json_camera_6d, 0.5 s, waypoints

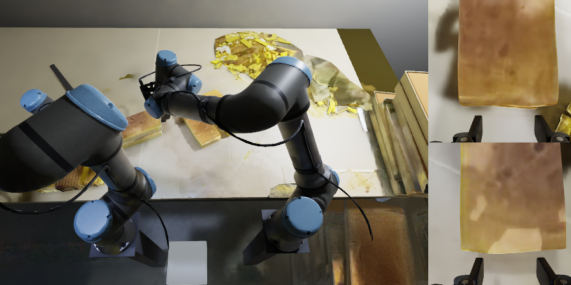R -243 -124 1134, -25 59 77, -44 -77 45, 58. L -518 -13 1059, 21 40 89, 44 78 -45, 58. Camera 988, 2 -51 -86
{"right": {"position": [-0.243, -0.124, 1.134], "rotation": [-0.863, 0.226, -0.452, -0.440, -0.774, 0.455], "gripper": 0.058}, "left": {"position": [-0.518, -0.013, 1.059], "rotation": [0.872, -0.489, 0.014, 0.441, 0.775, -0.452], "gripper": 0.058}}

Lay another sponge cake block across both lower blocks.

{"right": {"position": [-0.243, -0.121, 1.141], "rotation": [-0.864, 0.226, -0.450, -0.440, -0.774, 0.456], "gripper": 0.058}, "left": {"position": [-0.518, -0.009, 1.065], "rotation": [0.873, -0.488, 0.013, 0.440, 0.775, -0.453], "gripper": 0.058}}
